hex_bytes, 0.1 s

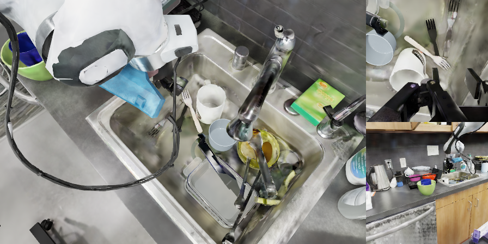R -42 480 338, 12 98 18, -83 0 56, 40. Camera 560, 0 89 45, 100 0 0

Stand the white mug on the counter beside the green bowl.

7B27DD8368068118288AB
